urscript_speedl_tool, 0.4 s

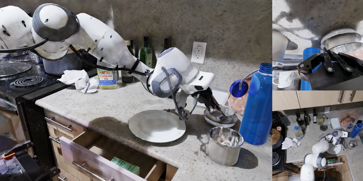R 339 417 664, 68 73 -10, 20 -5 98, 5. Camera 624, 0 42 91, 100 0 0

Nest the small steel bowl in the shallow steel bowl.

speedl(in_tool([-0.001, 0.000, -0.001, 0.00, 0.00, 0.00]), a=5)
rq_move(255)
